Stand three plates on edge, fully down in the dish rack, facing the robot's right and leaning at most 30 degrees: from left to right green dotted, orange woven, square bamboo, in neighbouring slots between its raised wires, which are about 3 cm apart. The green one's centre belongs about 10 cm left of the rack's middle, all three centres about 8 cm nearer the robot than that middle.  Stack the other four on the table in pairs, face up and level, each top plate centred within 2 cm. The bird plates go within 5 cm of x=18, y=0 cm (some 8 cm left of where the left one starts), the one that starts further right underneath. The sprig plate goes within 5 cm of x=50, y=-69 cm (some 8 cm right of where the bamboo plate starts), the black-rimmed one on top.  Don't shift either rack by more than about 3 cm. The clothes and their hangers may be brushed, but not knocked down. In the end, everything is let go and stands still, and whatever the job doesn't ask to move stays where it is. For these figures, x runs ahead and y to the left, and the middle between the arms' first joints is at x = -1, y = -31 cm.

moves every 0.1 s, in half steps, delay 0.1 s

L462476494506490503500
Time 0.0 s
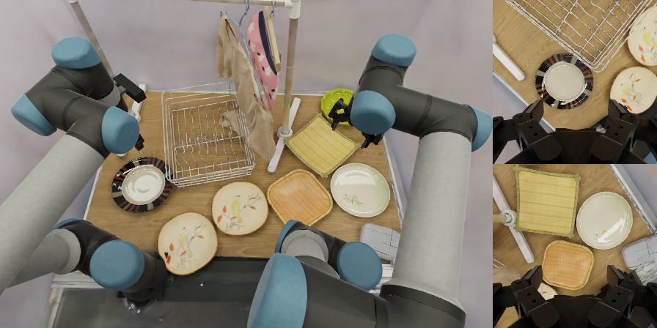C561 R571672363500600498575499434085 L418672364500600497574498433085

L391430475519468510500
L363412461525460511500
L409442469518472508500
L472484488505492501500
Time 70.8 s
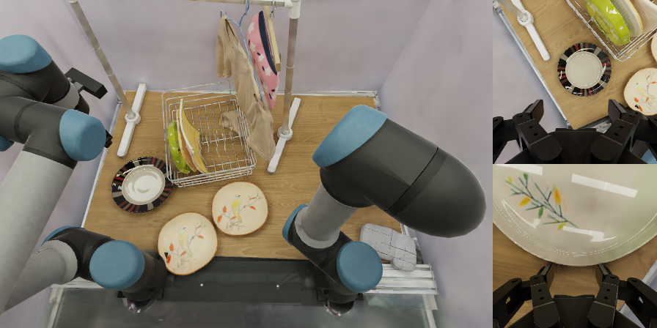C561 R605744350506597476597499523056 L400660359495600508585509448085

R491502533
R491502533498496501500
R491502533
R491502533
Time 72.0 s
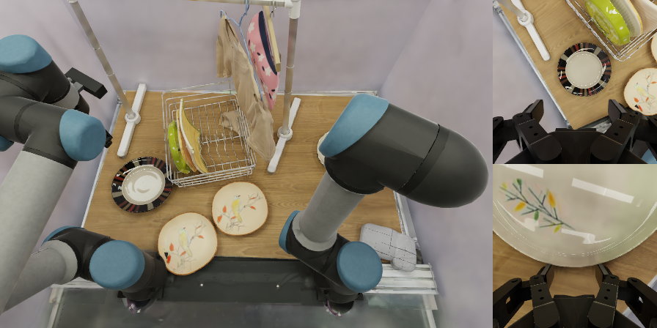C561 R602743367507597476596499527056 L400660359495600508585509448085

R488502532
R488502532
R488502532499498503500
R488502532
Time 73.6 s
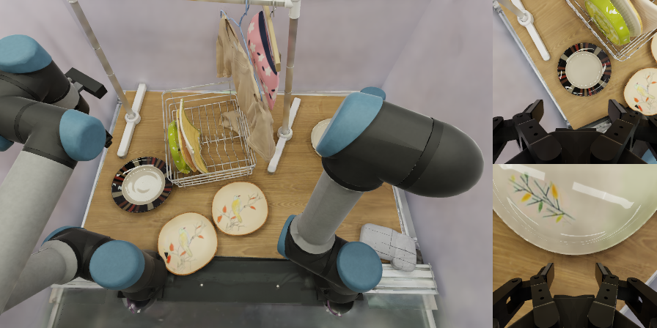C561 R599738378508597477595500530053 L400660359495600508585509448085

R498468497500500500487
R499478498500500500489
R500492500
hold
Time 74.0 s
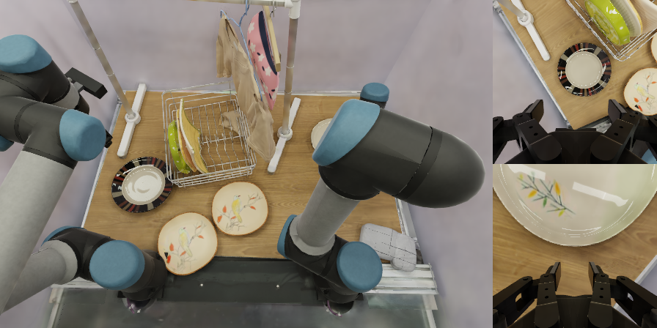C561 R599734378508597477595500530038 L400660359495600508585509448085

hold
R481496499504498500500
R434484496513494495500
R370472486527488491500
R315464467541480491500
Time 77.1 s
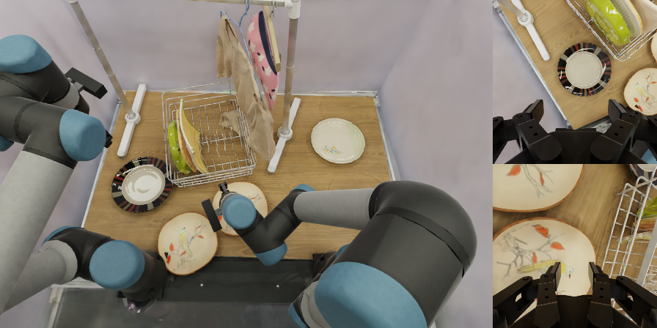C561 R481729338483588544457453577038 L400660359495600508585509448085

R473502481507484496500
R495500499
R500498504
R500498504
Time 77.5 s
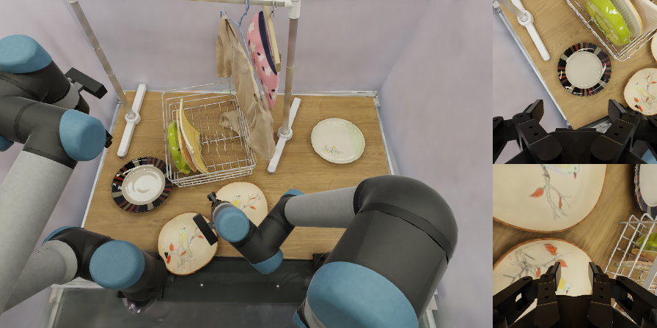C561 R476730333480587545447451570038 L400660359495600508585509448085

hold
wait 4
R469498511499492503500
R395494534501474513500
R306490560503450526500
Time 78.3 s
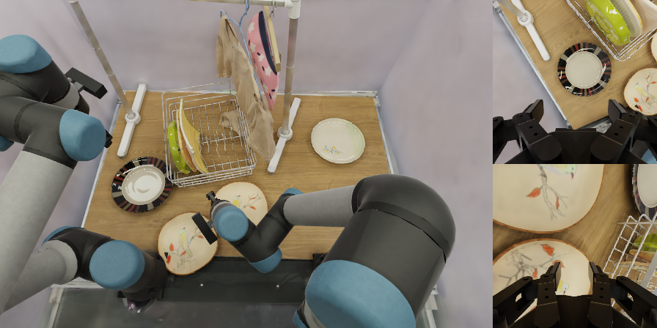C561 R470729336476586545445450566038 L400660359495600508585509448085

R258492571508436534500
R271494563513436534500
R342500542511454524500
R428500518507476512500
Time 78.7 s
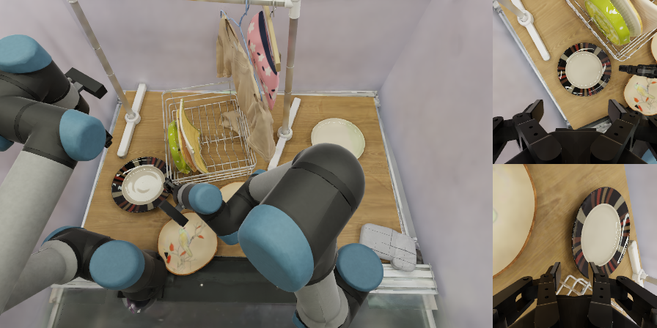C561 R430728347444575535436434540038 L400660359495600508585509448085

R481502504502494503500
hold
hold
hold
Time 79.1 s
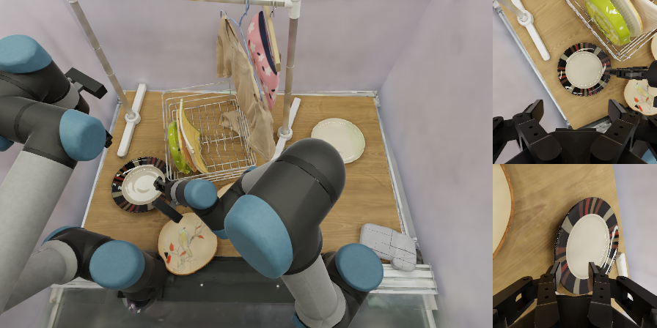C561 R428728348442574534436433538038 L400660359495600508585509448085

hold
R500512500
R498522501
R497532499
R496532500
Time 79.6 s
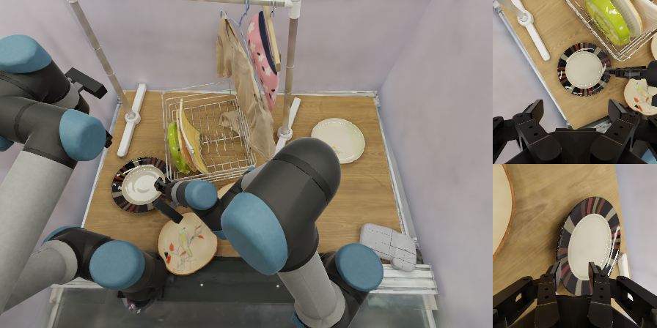C561 R428730348442574534436433538038 L400660359495600508585509448085

R496530500
R494528501
R494524501
R492522502
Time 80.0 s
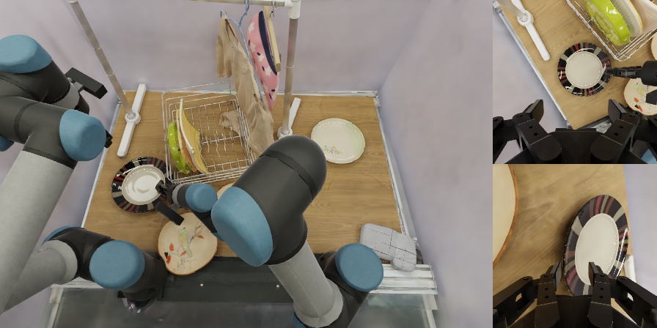C561 R427736348442574534436433538038 L400660359495600508585509448085

R491518505
R490516506
R490512506
R490512503
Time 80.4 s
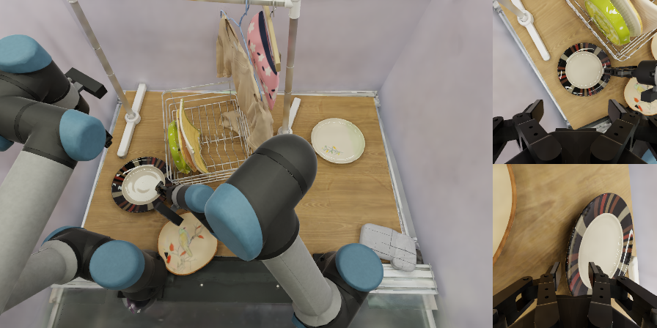C561 R426739349442574534436433538038 L400660359495600508585509448085

R494508501500500500493
R497504499500500500493
R500500500500500500488
R500502500500500500494
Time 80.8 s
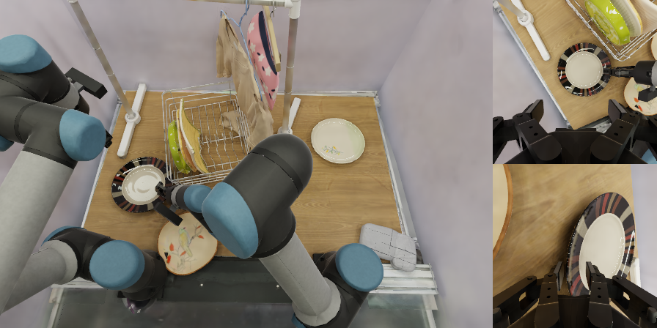C561 R425740350442574534436433538030 L400660359495600508585509448085

R500502500500500500490
R500502500
R500502500500500500495
hold
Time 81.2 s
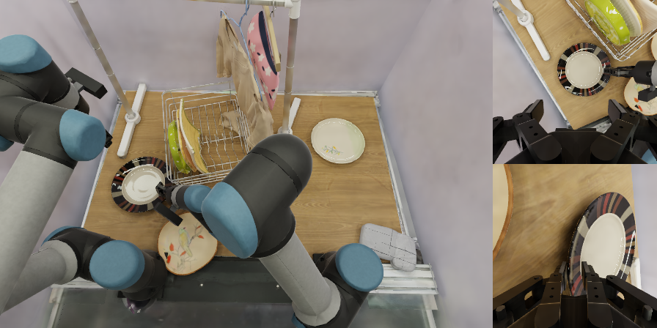C561 R425741350442574534436433538020 L400660359495600508585509448085

R500500500500500500480
R500496500500500500481
R498494501500500500484
R498492501500500500488
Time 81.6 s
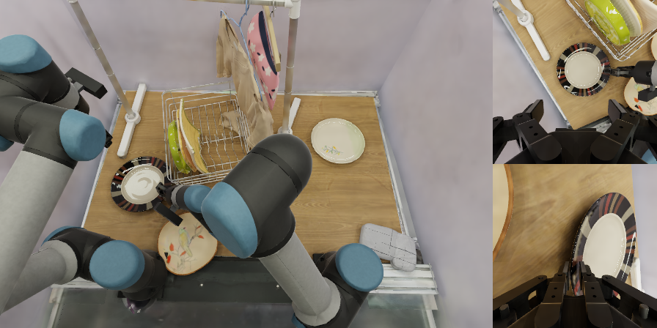C561 R425741350442574534436433538012 L400660359495600508585509448085

R497488499500500500488
R497484499500500500488
R497480499
R497480499
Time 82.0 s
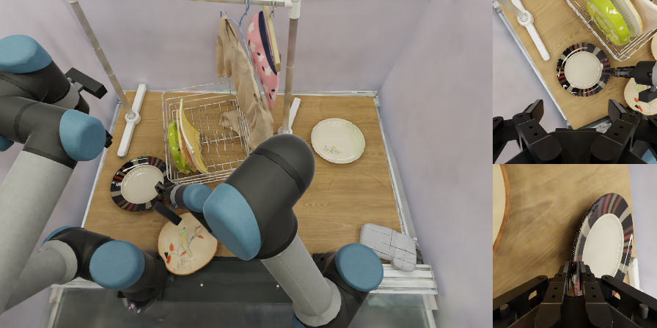C561 R425739350442574534436433538011 L400660359495600508585509448085

R493474499
R491468500499500498490
R488464500
R493468499
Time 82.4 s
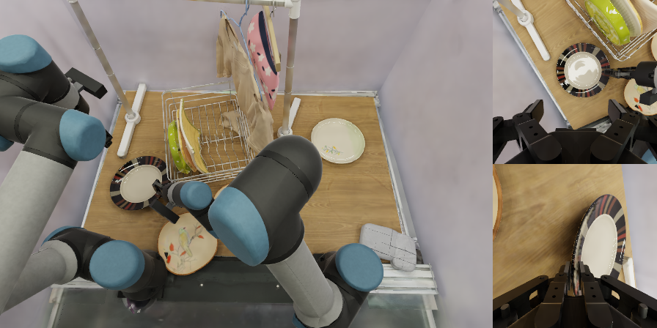C561 R424735350443575533435434538010 L400660359495600508585509448085

R490470499
R491470500499500498491
R487468501
R488468500498500497492
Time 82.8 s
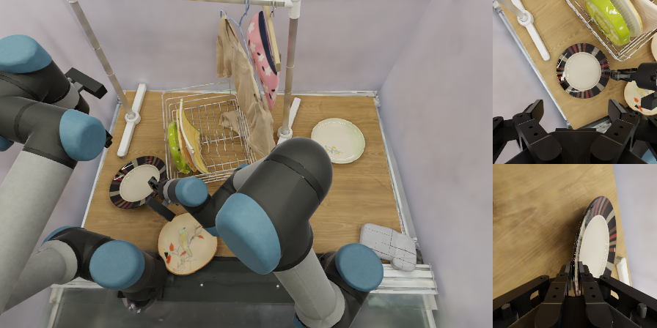C561 R422730350443576533435435538008 L400660359495600508585509448085

R486466499
R486466499
R486468499501500497493
R486468499
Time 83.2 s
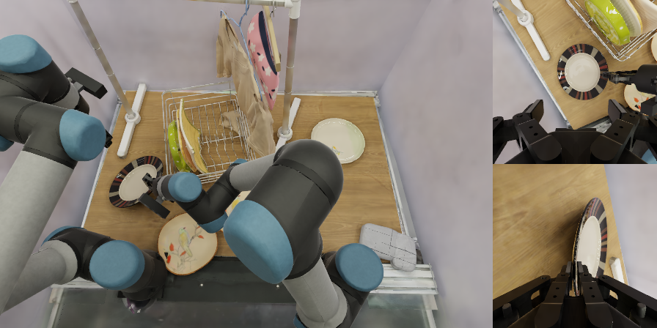C561 R419725350444577532434436539006 L400660359495600508585509448085

R484466500498500497494
R482466501
R482464501
R483464498499500498494
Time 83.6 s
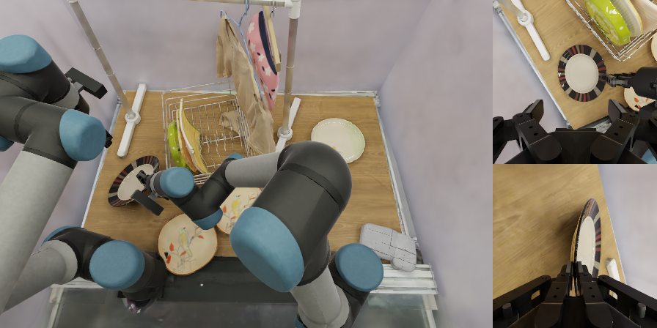C561 R417720350446578531432438540006 L400660359495600508585509448085

R481464499
R481464499
R480464502502500499494
R482462501
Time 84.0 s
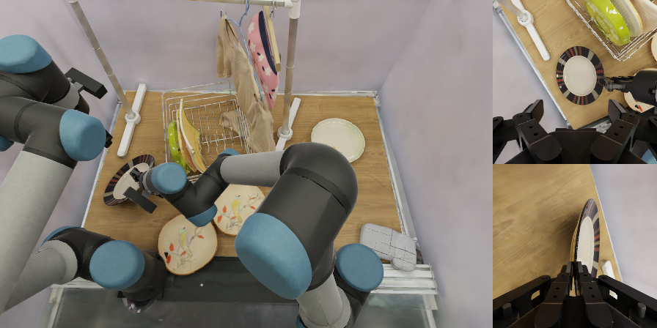C561 R414715349447579530431439540006 L400660359495600508585509448085

R480462502501500497494
R479462500
R479460500499500498494
R482464501
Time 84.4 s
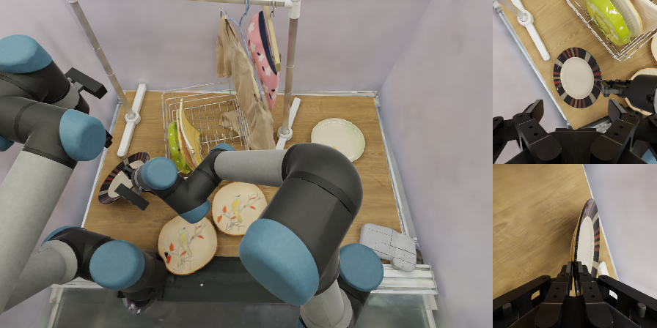C561 R411711349449581529430441540006 L400660359495600508585509448085

R489474501
R494484501
R498488501
R498488501
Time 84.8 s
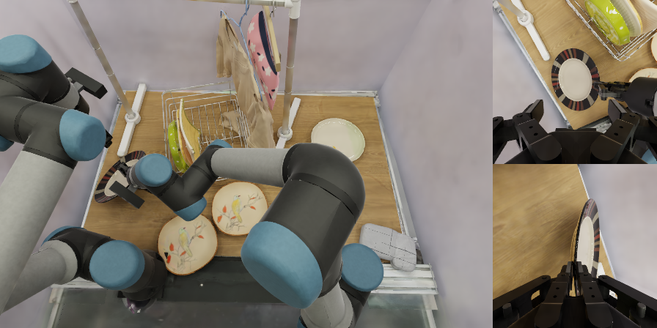C561 R409708349449581529430441541006 L400660359495600508585509448085

R500492500
R500496500
hold
hold
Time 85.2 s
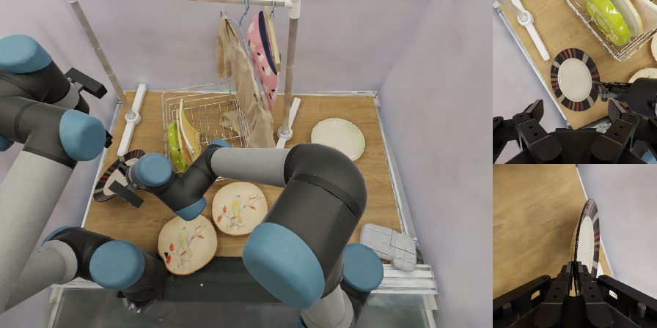C561 R409707349449581529430441540006 L400660359495600508585509448085

hold
R505492493499502498494
R520470475496508498494
R545442446491516496494
R576418420488522495494
R603406398485528495494
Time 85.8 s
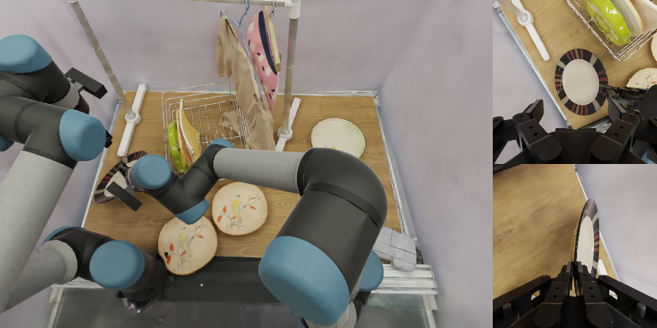C561 R414700344452582530432444547006 L400660359495600508585509448085

R627404384485532495494
R647410377485536495494
R661424378487536494494
R665442385490534494494
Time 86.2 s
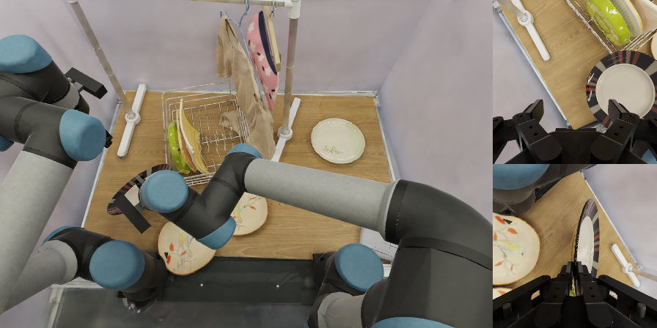C561 R437682323461587531442451565006 L400660359495600508585509448085

R658460398493532495494
R639476416494528497494
R610488439495522496494
R571498462498514497494
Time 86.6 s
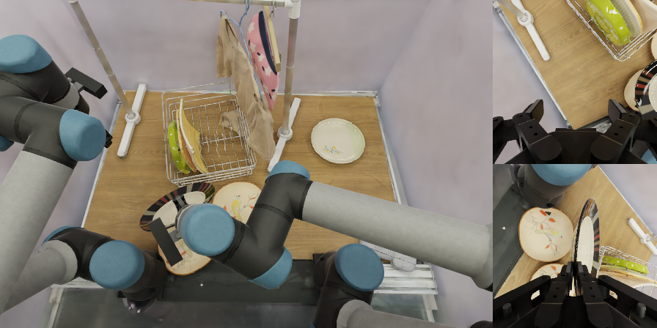C561 R464674305469589534455455577006 L400660359495600508585509448085

R532504484498506497494
R509506495
R501508502
R500506500
